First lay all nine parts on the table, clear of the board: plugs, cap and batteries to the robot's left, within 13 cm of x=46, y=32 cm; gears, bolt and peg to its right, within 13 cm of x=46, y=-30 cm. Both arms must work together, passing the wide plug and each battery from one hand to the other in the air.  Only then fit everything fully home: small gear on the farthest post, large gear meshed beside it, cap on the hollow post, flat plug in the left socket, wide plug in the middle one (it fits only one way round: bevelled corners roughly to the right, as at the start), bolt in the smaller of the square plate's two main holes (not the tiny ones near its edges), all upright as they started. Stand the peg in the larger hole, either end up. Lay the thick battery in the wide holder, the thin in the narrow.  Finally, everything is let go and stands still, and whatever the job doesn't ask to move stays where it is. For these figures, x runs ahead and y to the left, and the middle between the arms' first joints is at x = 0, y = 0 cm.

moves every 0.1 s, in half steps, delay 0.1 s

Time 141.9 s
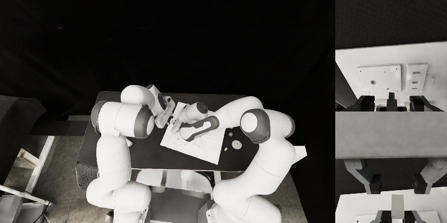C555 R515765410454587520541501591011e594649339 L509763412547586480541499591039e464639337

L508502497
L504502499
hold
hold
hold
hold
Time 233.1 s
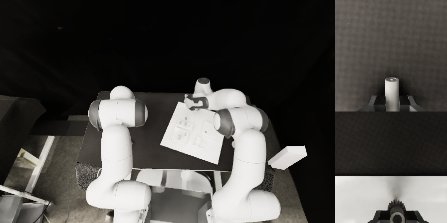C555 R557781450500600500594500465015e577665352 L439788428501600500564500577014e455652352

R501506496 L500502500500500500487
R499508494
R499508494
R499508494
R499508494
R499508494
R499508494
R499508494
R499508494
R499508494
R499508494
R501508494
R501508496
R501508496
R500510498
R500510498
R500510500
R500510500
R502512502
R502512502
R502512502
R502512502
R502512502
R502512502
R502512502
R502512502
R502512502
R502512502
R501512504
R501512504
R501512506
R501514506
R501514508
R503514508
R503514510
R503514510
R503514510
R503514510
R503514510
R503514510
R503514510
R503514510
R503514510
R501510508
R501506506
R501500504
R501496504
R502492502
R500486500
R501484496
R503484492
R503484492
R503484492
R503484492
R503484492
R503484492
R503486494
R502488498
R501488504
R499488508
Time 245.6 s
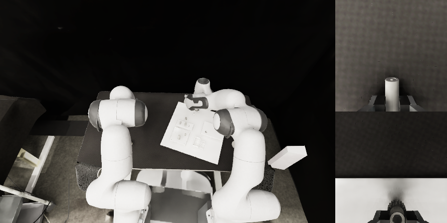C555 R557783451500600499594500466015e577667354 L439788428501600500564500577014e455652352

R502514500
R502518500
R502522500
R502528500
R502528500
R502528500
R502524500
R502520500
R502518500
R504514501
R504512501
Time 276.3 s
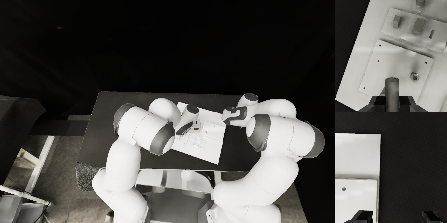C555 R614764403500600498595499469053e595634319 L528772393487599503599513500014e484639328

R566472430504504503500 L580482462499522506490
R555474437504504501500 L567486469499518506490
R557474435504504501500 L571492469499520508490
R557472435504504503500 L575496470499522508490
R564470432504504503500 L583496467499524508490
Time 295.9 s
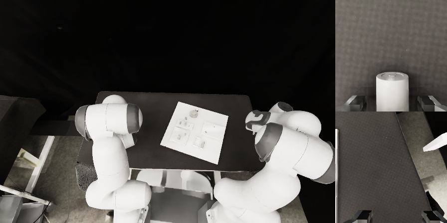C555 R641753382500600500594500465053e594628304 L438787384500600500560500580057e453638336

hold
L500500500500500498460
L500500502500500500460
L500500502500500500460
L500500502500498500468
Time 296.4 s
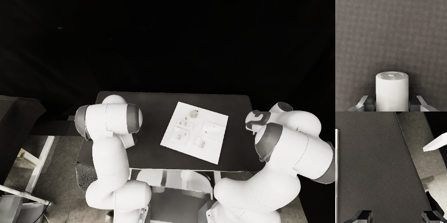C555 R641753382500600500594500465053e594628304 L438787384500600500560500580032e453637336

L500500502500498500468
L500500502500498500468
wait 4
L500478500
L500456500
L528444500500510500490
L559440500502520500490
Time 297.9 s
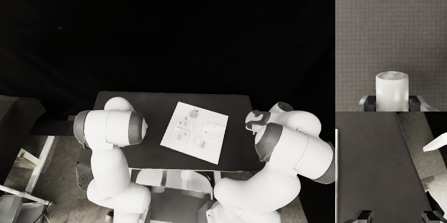C555 R641753382500600500594500465053e594628304 L455775385502600500574499568032e459631323

L568486491499524504490
L574488492501526504490
L586486491502530502490
L572488493502524502490
L575488494500526502490
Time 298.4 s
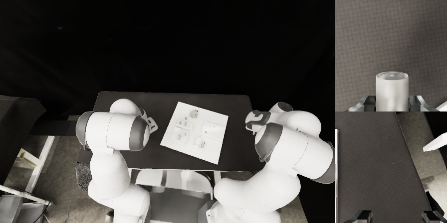C555 R641753382500600500594500465053e594628304 L469772385502600500583498555032e462629320

L579488497499528504490
L589486498501530504490
L572490502501524504490
L576490502502524502490
L580492505502526502490
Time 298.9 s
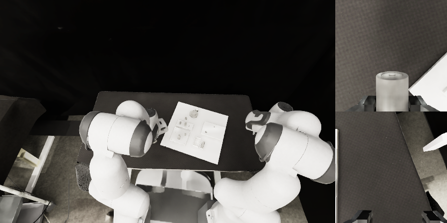C555 R641753382500600500594500465053e594628304 L483770384502600500591498542032e464629317

L590492504502530502490
L572494506501526504490
L576496504501528504490
L578498506501528504490
L590500506501532504490
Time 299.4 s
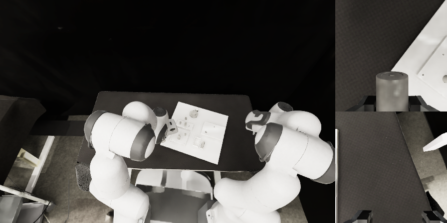C555 R641753382500600500594500465053e594628304 L497767384502600500596498528032e467629316

L574504506499526504490
L578508506499528504490
L582514509499530504490
L591518510501534504490
L575522512501528504490
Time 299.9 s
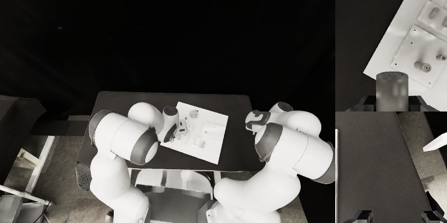C555 R641753382500600500594500465053e594628304 L511764383503600500599497513032e470629316

L581526513499530506490
L585528513499532506490
L595528513499536506490
L579528513501530504490
L583532513501530504490
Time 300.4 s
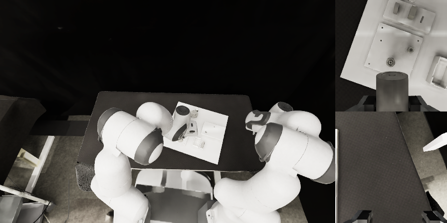C555 R641753382500600500594500465053e594628304 L526763383502600500600498497032e475631318

L585536513501532504490
L595536513499536504490
L579536513499530504490
L577546512499528504490
L571554514501528504490
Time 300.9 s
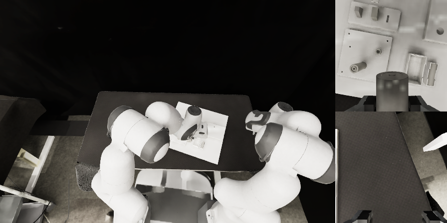C555 R641753382500600500594500465053e594628304 L540764383502600500598498482032e480634322

L567558511501528504490
L563558511501526504490
L555554509501524504490
L541546510501518504490
L527546510502514502490
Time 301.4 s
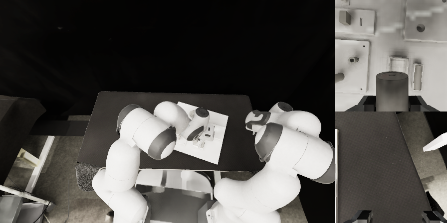C555 R641753382500600500594500465053e594628304 L549769384502600499596498471032e485638326

L517546508502510502490
L513548508502510502490
L513550508502508502490
L513550510502508502490
L513550510504508501490
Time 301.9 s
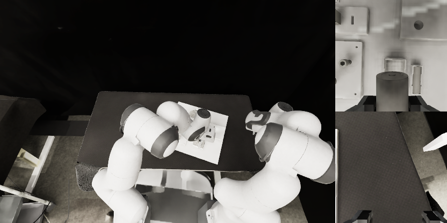C555 R641753382500600500594500465053e594628304 L549772384501600498595499470032e487640328

L513548510504508501490
L513542510504508501490
L513536510504508501490
L513532510504508501490
L513530510506508501490
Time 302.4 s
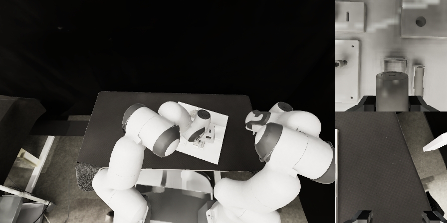C555 R641753382500600500594500465053e594628304 L550774384501600498595499469032e489642330

L511530510504508501490
L509528507504506501490
L507522505
L505512505
L504502503
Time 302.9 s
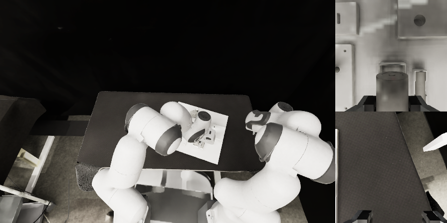C555 R641753382500600500594500465053e594628304 L551779385500600500594500465032e490644331

L500494500
L498490500
L496492497
L497492496
L497492496
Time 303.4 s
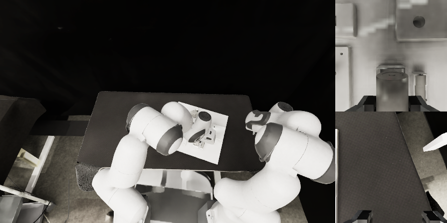C555 R641753382500600500594500465053e594628304 L551779385500600500594500465032e491645332

L497492496
L497492496
L495492495
L495494495
L495496495
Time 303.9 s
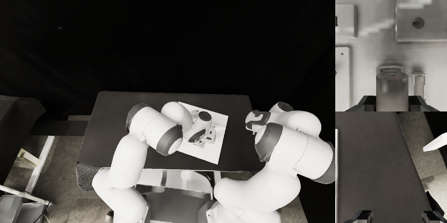C555 R641753382500600500594500465053e594628304 L552778386501600500594499466032e491645332

L493498495
L495500495
L496500497
hold
hold
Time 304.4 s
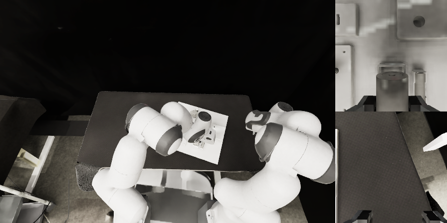C555 R641753382500600500594500465053e594628304 L551778385500600500594500466032e490644331

hold
L500502502
L500504502
L501506504
L501508504
L501510504
L503512506
L503516504
L503518504
L505520505
L505520505
L507520505
L507520507
L507520507
L509520509
L509520509
L509520509
L511518510
L511516510
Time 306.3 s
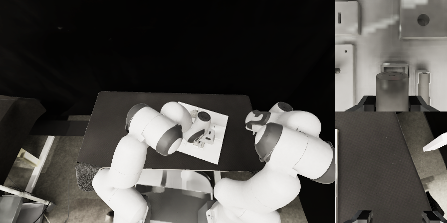C555 R641753382500600500594500465053e594628304 L550779385500600500594500466032e491645332

L511514510
L509510509
L507506507
L504502503
hold
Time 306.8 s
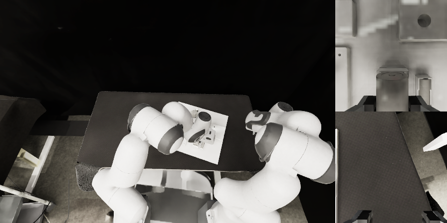C555 R641753382500600500594500465053e594628304 L551781386500600500594500466032e492647333

L502496502
L502496502
L502496502
L502496502
L502496502
L502496502500500498514
L502496502500500498511
L502496502500500498511
hold
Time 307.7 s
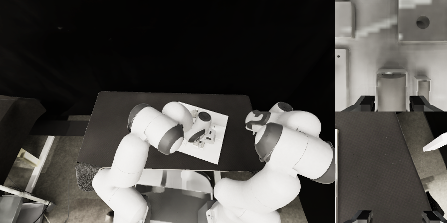C555 R641753382500600500594500465053e594628304 L552781387501600501594499466041e492647333

L493500495
L491502493
L491502493
L491502493
L491502493
L493482493
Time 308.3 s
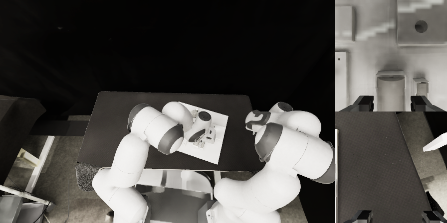C555 R641753382500600500594500465053e594628304 L552781387501600501594500466041e491646333

L495460493
L489428494
L480402495
L452384500
L424376498
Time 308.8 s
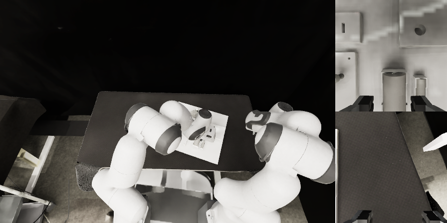C555 R641753382500600500594500465053e594628304 L550773388499600500594501465041e487642330

L410372496
L406372491
L435404485
L464438479
L489470476
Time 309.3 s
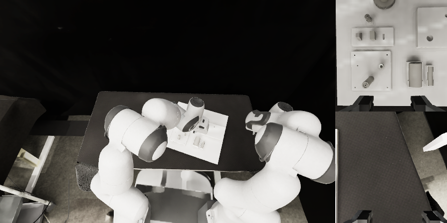C555 R641753382500600500594500465053e594628304 L536754391499600501594501466041e477632320

L501490478
L504496484
L504496488
L503494492
L503492496
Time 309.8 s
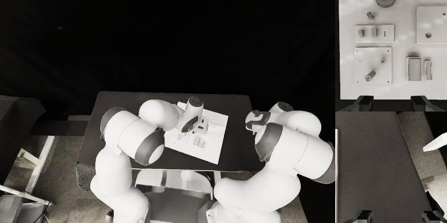C555 R641753382500600500594500465053e594628304 L536754388500600499594500466041e475631318

L500492498
L500492498
L498494498
hold
hold
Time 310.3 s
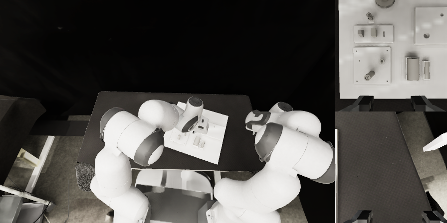C555 R641753382500600500594500465053e594628304 L536753388501600500594499466041e475631317

hold
hold
hold
hold
hold
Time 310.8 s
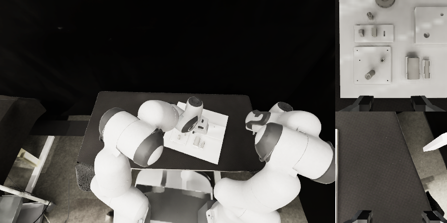C555 R641753382500600500594500465053e594628304 L536752388501600500594499466041e474630317

hold
hold
hold
hold
hold
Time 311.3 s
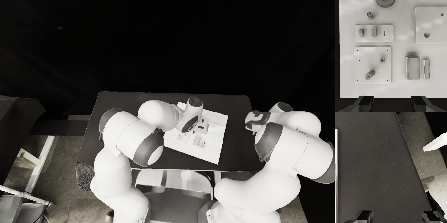C555 R641753382500600500594500465053e594628304 L536752388501600500594499466041e474630317

hold
hold
hold
hold
hold
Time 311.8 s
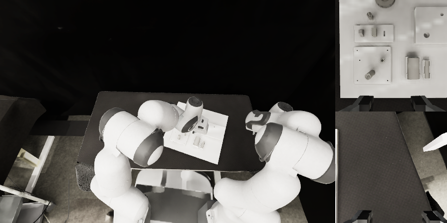C555 R641753382500600500594500465053e594628304 L536752388501600500594499466041e474630317

done
